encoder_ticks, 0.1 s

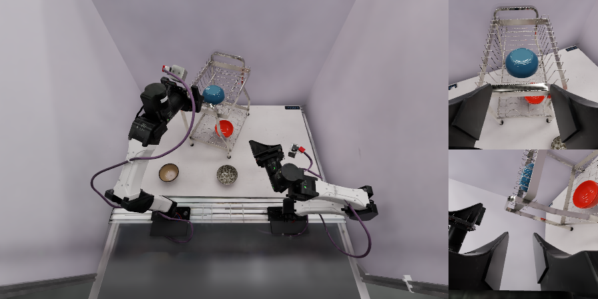R joints 79 43 51 -3 66 65, 184 -99 398, 97 23 4, 12 -34 -93, 35. L joints -26 80 114 -40 -3 -1, 349 144 508, 91 -39 -11, -39 -92 1, 85. Camera -191 9 982, 52 1 -86, 0 -100 -2
2951,2539,2628,2018,2798,2785,35,1748,2956,3341,1595,2011,2042,85

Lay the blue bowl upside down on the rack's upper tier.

done
